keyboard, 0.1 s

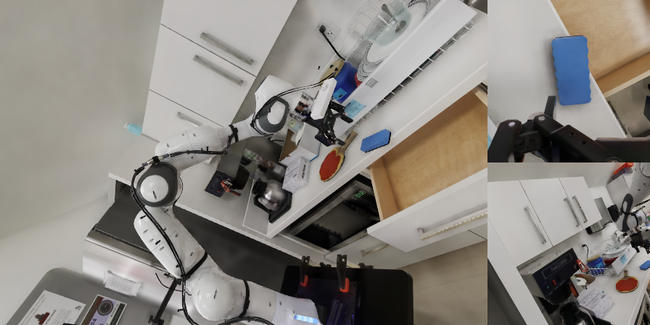R -10 409 796, -1 100 0, -83 -1 -56, 88. Camera 529, -32 16 93, 46 89 0

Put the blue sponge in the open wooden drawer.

-
